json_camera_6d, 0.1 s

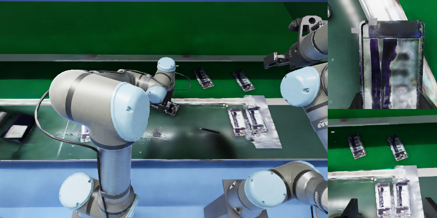R 409 -152 716, 0 8 100, 100 2 0, 87. L 12 -16 1088, -1 53 85, 44 -76 48, 76. Camera 928, 1 -54 -84
{"right": {"position": [0.409, -0.152, 0.716], "rotation": [0.017, -0.996, 0.083, 1.000, 0.017, -0.004], "gripper": 0.087}, "left": {"position": [0.012, -0.016, 1.088], "rotation": [-0.900, -0.373, 0.227, 0.437, -0.759, 0.483], "gripper": 0.076}}

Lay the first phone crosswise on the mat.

{"right": {"position": [0.409, -0.152, 0.716], "rotation": [0.017, -0.996, 0.083, 1.000, 0.017, -0.004], "gripper": 0.088}, "left": {"position": [0.030, 0.018, 1.070], "rotation": [-0.965, -0.228, 0.132, 0.263, -0.814, 0.518], "gripper": 0.035}}
